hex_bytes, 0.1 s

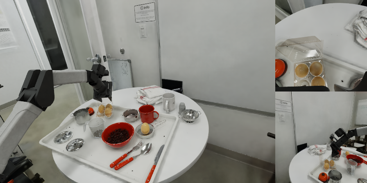R -245 430 817, 5 74 67, 100 -1 -7, 58. Camera 560, -5 43 90, 99 12 0

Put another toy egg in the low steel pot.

7D37F88278047E680E380
